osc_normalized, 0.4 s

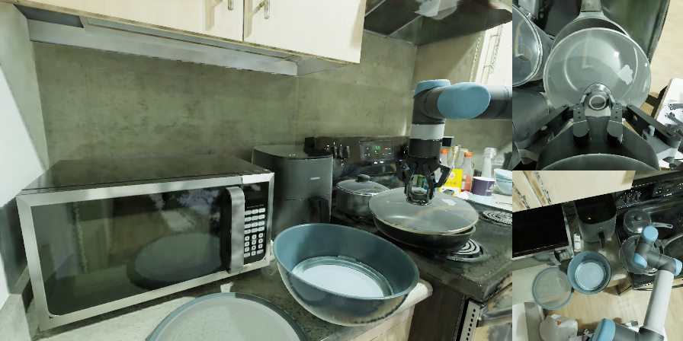R 577 -240 212, -1 -6 -100, -98 -20 2, 43. Camera 171 486 407, 88 -44 -21, -44 -90 3

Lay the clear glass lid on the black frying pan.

[-0.002, -0.088, -0.015, 0.066, -0.005, -0.007, 0.94]
